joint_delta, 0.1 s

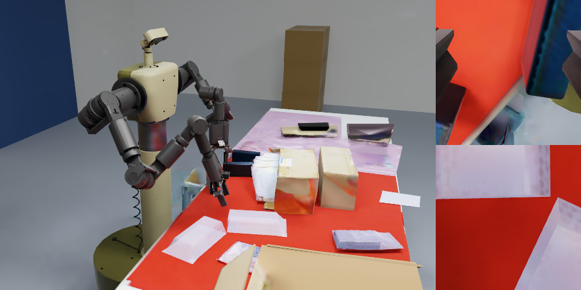R joints -52 68 65 -112 34 115 24, 468 -270 118, 35 7 -94, 22 -98 0, 78. L joints -129 -107 160 -102 -39 125 -41, 307 89 121, -1 0 -100, -79 -62 0, 57. Camera 949 -1675 896, -32 88 -34, 94 34 0

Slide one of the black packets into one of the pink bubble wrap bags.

R509502478509502480511500 L494454531557503466535503
